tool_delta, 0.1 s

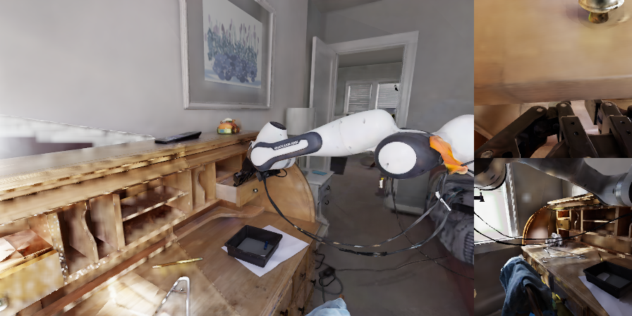R 1 339 1003, -44 81 40, -65 2 -76, 23. Camera 537, 0 21 98, 100 1 0

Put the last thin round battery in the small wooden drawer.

R488495427500500500499
